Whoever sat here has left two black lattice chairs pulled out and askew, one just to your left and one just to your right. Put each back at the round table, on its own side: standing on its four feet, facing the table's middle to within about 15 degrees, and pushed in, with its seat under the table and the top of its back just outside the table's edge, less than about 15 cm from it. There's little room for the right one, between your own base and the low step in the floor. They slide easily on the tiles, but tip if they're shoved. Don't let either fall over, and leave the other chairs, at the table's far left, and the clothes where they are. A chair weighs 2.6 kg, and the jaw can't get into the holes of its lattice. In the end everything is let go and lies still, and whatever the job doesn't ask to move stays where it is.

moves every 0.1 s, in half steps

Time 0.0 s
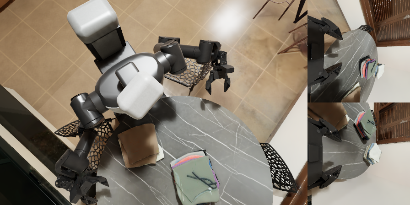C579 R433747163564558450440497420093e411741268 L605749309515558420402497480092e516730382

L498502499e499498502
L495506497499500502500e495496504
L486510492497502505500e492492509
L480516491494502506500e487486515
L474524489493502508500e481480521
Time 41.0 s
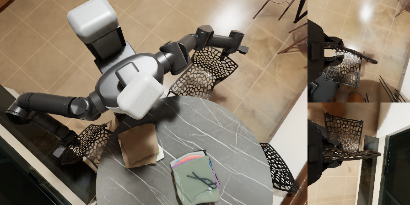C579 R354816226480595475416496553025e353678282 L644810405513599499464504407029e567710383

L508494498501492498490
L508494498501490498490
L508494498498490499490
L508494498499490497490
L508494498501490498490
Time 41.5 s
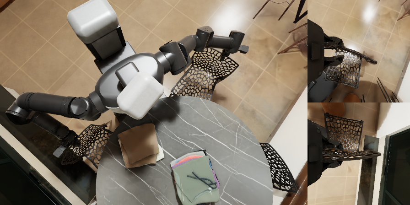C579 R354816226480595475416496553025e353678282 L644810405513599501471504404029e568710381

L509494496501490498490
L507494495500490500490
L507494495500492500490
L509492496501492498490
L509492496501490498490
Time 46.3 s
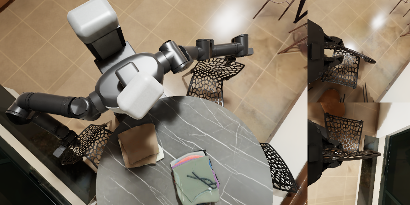C579 R354816226480595475416496553025e353678282 L651808393518598508505507400029e573716368

L503508471
L501508470496496500490
L501508470
L497508477496498500490
L496508479e490508501
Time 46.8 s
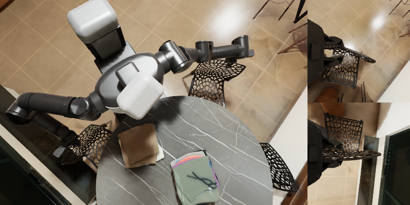C579 R354816226480595475416496553025e353678282 L652808389519598508507507400029e573717366

L497510477497498498490
L499508478
L497508477
L498508476
L500508477
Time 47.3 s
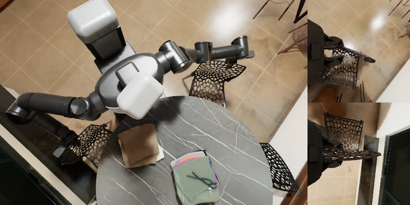C579 R354816226480595475416496553025e353678282 L653808387520598508508507401029e573718365

L497508477496498500490
L495508481
L497508482
L498508480
L499508478
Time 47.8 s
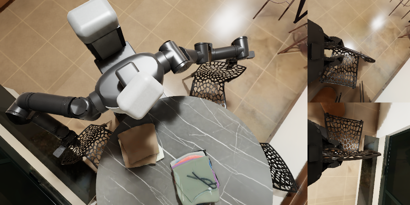C579 R354816226480595475416496553025e353678282 L653808386521597508509506401029e573719364

L499508478497500498490
L497508477
L497508477
L497508477
L497508477497498501490
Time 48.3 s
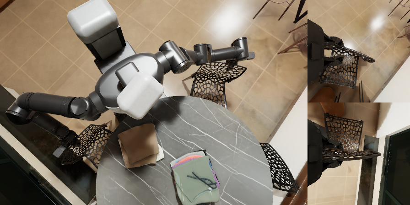C579 R354816226480595475416496553025e353678282 L654807384522597509510507401029e572720363

L497508477
L498508480e495502504
L495508485e495500509
L494508490
L493508492
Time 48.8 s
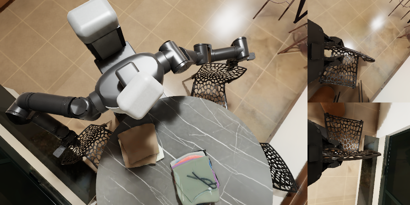C579 R354816226480595475416496553025e353678282 L654807383522597509511506401029e572720363

L493508492
L493508492
L495508493
L495506493
L494504494
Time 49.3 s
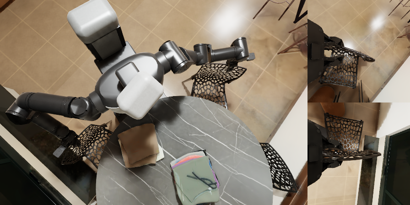C579 R354816226480595475416496553025e353678282 L654808382522597508511506401028e572720363

L496504495
hold
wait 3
R498500503500502500490 L499500497500502500490
R495500504500506500490 L500500493500506500490
R493500508500508500490 L496500486500508500490
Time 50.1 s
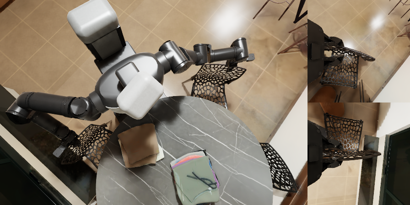C579 R353816227480595476417496555025e353678283 L653808381522597508508506401028e571720363

R491500508500508500490 L494500483500510500490
R484500512500510500490 L490500478498516499490
R479500513499510502490 L487502474500520500490
R482498508499508502490 L489502482500512500475
R492498498499500502490 L491502483502514501475
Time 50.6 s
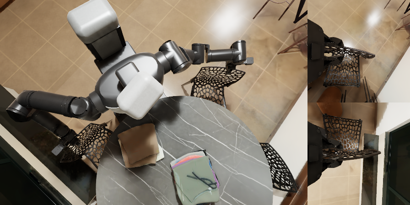C579 R352816229479595477420497559024e353678285 L651809375523597504496505400025e568722366

R503498490499494502490 L490500481502518501475
R503498490499494502490 L495498485500514500490
R508500491500492500490 L493500484500510500490e493496519
R513502489502490501490 L491500483502510501490e492496518
R519502488503490499490 L491498479500514500490
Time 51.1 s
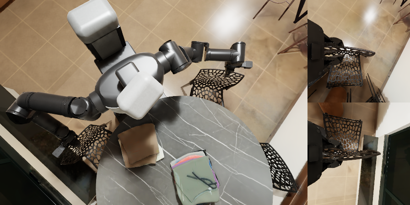C579 R353816225479594475416496555025e353678283 L649809370523597501485504401025e565722369

R515502497501494498490 L495498488500508500490
R519504499501494498490 L495498488501506498490
R521504496501492498490 L494498483503506499490
R527504490503490499490 L492500474500506500490
R524504495504494498490 L492502482
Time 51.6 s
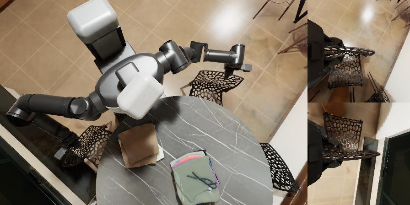C579 R356816222480594474414496550025e353679280 L648809365523597500480504402025e564724369

R523504497502494497490 L492500482500504500490
R521504496501494498490 L492498477
R525504489501492498490 L494498471500504500490
R522504494501494498490 L495500481e498498508
R522504494501494498490 L494500478498504499490e496496511
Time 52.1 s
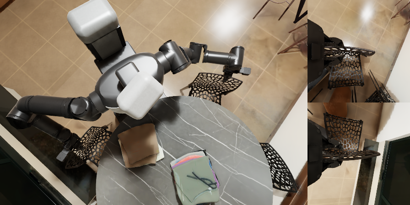C579 R359816220482595473412497547025e353679278 L645810359522597498477504403025e563725368

R522504494501492498490 L492500482
R525504489501490498490 L493498480501504498490
R521504496502494497490 L496498484
R520504498504494498490 L494500478500504500490
R519504495503494499490 L492500474500504500490
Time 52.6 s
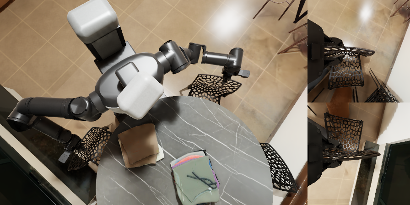C579 R363816217484595472409497542025e353680275 L644810355523597498474505403025e561726368

R523502488501492498490 L490500469497504501490e496500502
R519502495 L491500479e499496509
R519502495501494498490 L492500482500504500490
R521502491501494498490 L489502482
R528504488501492498490 L488502472500504500490
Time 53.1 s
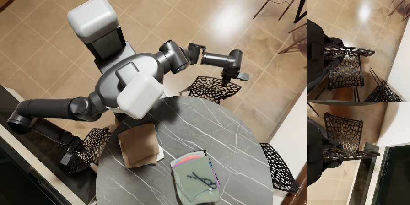C579 R366816214485595471408497538025e353680273 L642809350523597498472505404025e560727368

R521504496 L489502475e501496505
R519502495503494499490 L489502475496504502490e502494508
R520502493503494499490 L486504476499506502490
R525502489501492498490 L484504475
R519504495 L487504479
